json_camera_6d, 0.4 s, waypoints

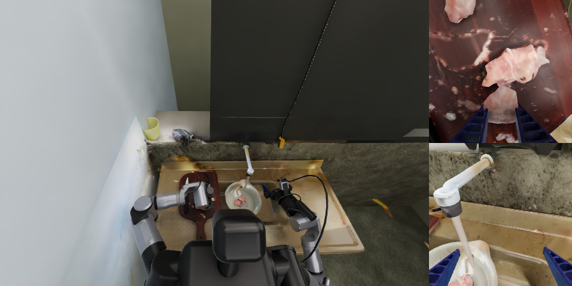R 340 241 1031, -30 -48 82, 95 -22 22, 103. L -67 401 1091, 3 48 88, 97 21 -15, 33. Camera 1216, 3 -68 -73
{"right": {"position": [0.340, 0.241, 1.031], "rotation": [-0.074, -0.850, -0.521, 0.951, -0.217, 0.220], "gripper": 0.103}, "left": {"position": [-0.067, 0.401, 1.091], "rotation": [0.254, -0.853, 0.456, 0.967, 0.210, -0.146], "gripper": 0.033}}

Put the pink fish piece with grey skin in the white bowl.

{"right": {"position": [0.340, 0.241, 1.031], "rotation": [-0.074, -0.850, -0.521, 0.951, -0.217, 0.220], "gripper": 0.103}, "left": {"position": [-0.056, 0.374, 1.056], "rotation": [0.258, -0.857, 0.446, 0.966, 0.212, -0.152], "gripper": 0.031}}
